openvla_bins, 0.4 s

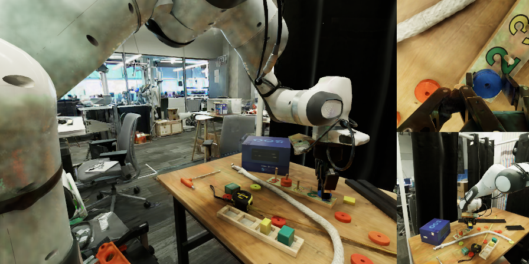R 388 187 608, 3 98 21, 30 -21 93, 36. Camera 355, -3 -98 -21

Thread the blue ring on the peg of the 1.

127 133 128 128 128 128 1
